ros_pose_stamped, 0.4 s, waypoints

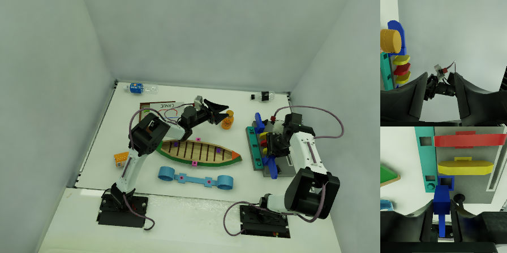R 246 -342 116, 29 6 -96, 6 -100 -4, 28. L 423 -120 195, 55 -83 10, 9 18 98, 49. Camera -195 21 944, 56 2 -83, 7 -100 2
right_pose: {position: {x: 0.2462, y: -0.3418, z: 0.1157}, orientation: {x: -0.989, y: -0.028, z: -0.145, w: 0.026}}
right_gripper: {position: 0.0280}
left_pose: {position: {x: 0.4227, y: -0.1204, z: 0.1945}, orientation: {x: 0.623, y: 0.246, z: 0.152, w: 0.726}}
left_gripper: {position: 0.0490}

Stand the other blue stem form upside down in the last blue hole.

right_pose: {position: {x: 0.2524, y: -0.3483, z: 0.1131}, orientation: {x: -0.985, y: -0.039, z: -0.167, w: 0.007}}
right_gripper: {position: 0.0000}
left_pose: {position: {x: 0.4237, y: -0.1206, z: 0.1924}, orientation: {x: 0.624, y: 0.248, z: 0.154, w: 0.725}}
left_gripper: {position: 0.0496}
